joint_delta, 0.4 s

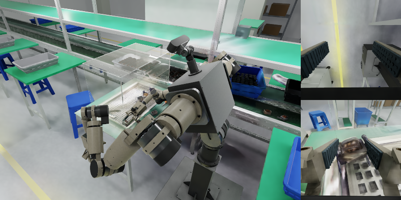R joints -28 108 82 -29 66 52 -103, 479 97 42, 17 89 -42, 98 -19 0, 45. L joints -148 -72 118 -118 -39 133 -47, 371 455 91, -2 1 -100, 1 -100 -1, 75. Camera -255 806 923, 48 -67 -56, -81 -59 0

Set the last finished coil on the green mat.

R460475423328466532659455
